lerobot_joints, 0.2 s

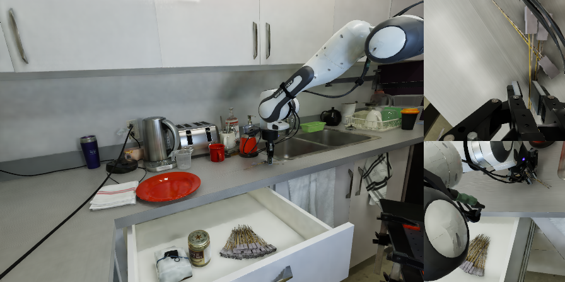R joints -7 33 -16 -98 11 130 133, 625 -243 21, 0 0 -100, 34 -94 0, 18. Camera 368 707 383, 51 -83 -24, -86 -51 -7
{"j1.pos": -6.8, "j2.pos": 33.4, "j3.pos": -16.3, "j4.pos": -98.2, "j5.pos": 11.4, "j6.pos": 130.3, "j7.pos": 132.7, "grip.pos": 20}

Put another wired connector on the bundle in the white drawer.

{"j1.pos": -7.0, "j2.pos": 34.2, "j3.pos": -16.2, "j4.pos": -96.8, "j5.pos": 11.5, "j6.pos": 129.6, "j7.pos": 132.7, "grip.pos": 3}
